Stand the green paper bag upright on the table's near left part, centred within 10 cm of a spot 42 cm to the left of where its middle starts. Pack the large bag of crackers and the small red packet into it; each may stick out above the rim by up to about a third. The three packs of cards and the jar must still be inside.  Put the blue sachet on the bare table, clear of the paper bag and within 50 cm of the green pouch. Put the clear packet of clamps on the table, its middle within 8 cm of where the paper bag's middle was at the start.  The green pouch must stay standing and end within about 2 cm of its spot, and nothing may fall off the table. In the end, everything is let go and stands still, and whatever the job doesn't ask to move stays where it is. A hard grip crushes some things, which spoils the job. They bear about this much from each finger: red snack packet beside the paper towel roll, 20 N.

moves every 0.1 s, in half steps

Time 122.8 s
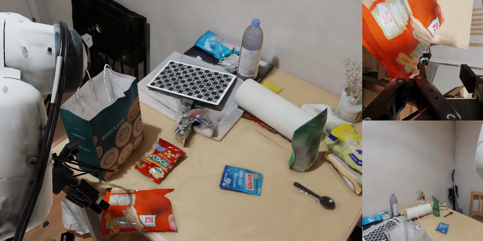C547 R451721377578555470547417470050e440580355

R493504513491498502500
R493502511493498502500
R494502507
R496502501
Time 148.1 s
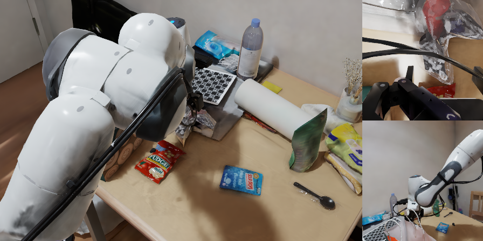C547 R503711461509599511585498447079e478590352

R497508503
R499506502
R501504502
hold
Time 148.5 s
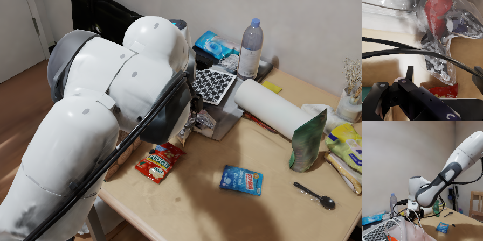C547 R503713462507599511584500446079e479591352

hold
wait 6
R499530504
R498560508
R499572510500502500500
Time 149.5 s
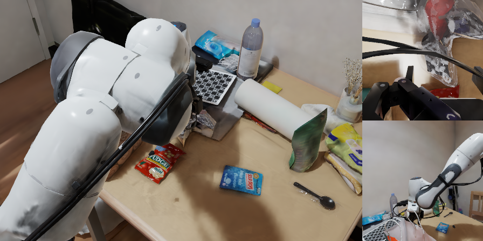C547 R502716462507599511584500446079e480593353

R500584515
R504580516
R506564516
R508554517
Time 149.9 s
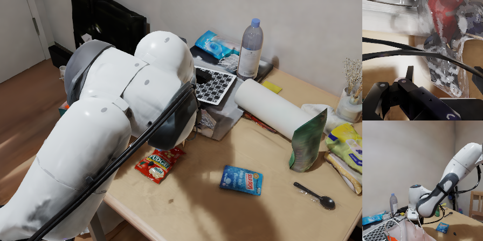C547 R502727463506599511584501446079e482600357

R509542515e510536517
R509536513e509532515
R507530512
R504522509
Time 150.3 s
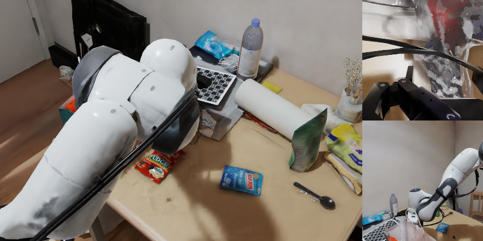C547 R503733464507599511584500445079e484604359

R502518509
R502516509
R500518506
R500520506
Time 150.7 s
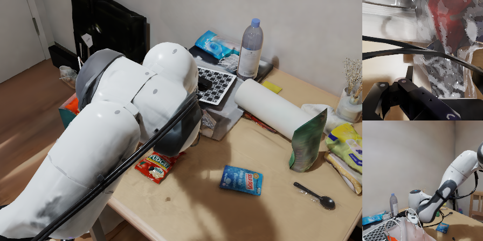C547 R503735464506599511584501445079e484606360

R500520506
R502514507
R503508505
R505504505
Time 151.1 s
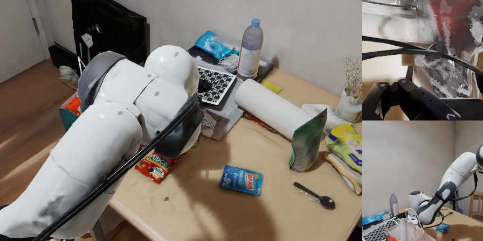C547 R503737465506599511584501445079e485608360

R503502503
R503502503
hold
hold
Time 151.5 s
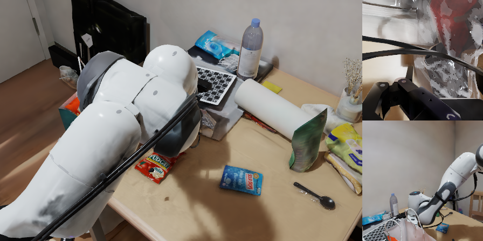C547 R503737465507599512584500446079e484608361

hold
hold
hold
R501498498500500500460
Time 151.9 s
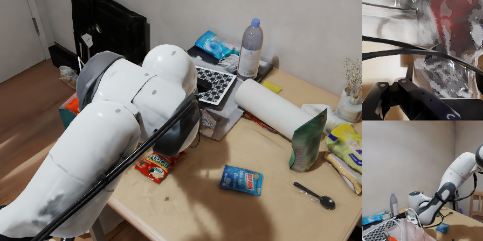C547 R504737465508599512584500445077e484608361

R501498498500500500460
R499498498500500500460
R499498498500500500460
R499498498500500500460
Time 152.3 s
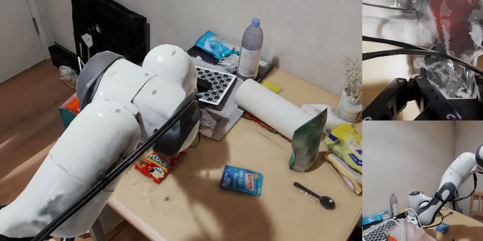C547 R504737465508599512584500445048e484608361

R499498498500500500460
R499498498500500500460
R499498498500500500460
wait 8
R500454492
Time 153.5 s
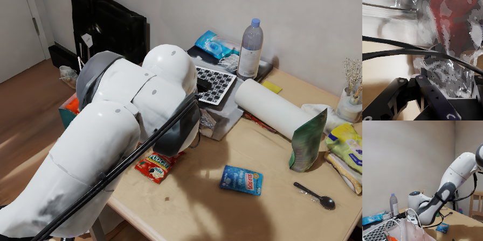C547 R503737465508599512584500445047e484607360

R503408488
R512388454500516500490
R518384416498532501490
R520410387495538503490
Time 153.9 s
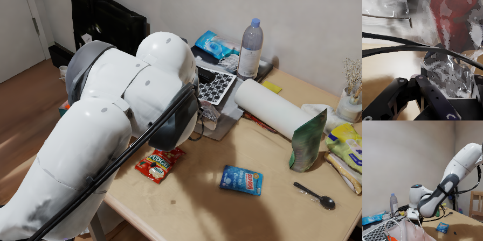C547 R506724462510599514579500439047e482598355

R516436376495538505490
R510452378497536505490
R503470412499526504490
R501478418499526504490
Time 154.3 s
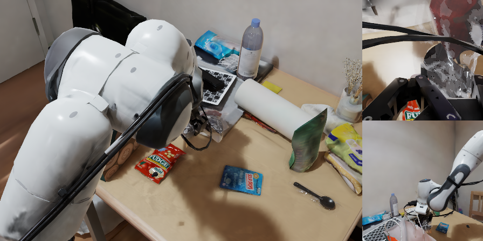C547 R510718446512599510568499426047e479586347

R501484418501530504490
R503486428501530502490
R506490423501536502490
R507490421501542502490
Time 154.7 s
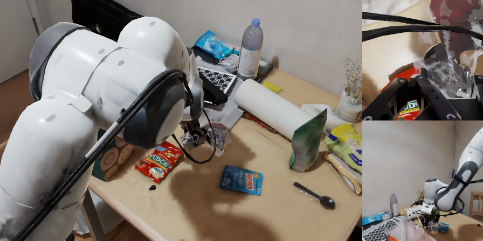C547 R511718435512599507555499416047e477581342

R506494415501548502490
R508496409502552501490
R505494435504538501490
R503498435504536501490
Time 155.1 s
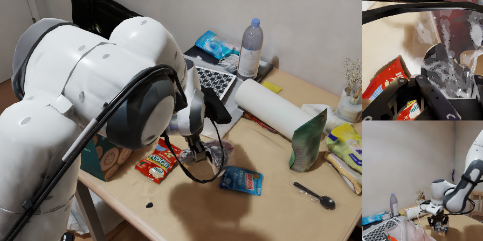C547 R512719422514599504534499406047e474577338

R501500432504538501490
R500500444502532501490
R502502436502534501490
R506502431502538501490
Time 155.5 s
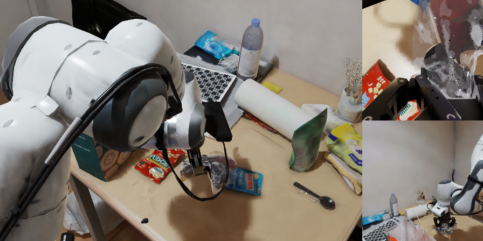C547 R513721411514599502516500401047e472574335

R504500445502532501490
R506502439502534501490
R505504435502538501490
R504502447502532501490
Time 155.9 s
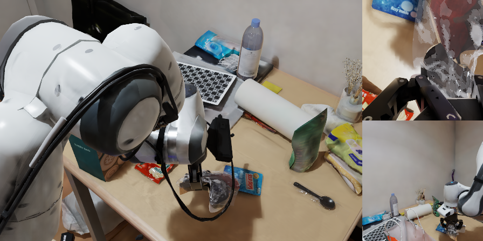C547 R514723399513599499497500400047e471573333

R506502439502534501490
R507504436502536499490
R506502448502530499490
R506506446501534498490
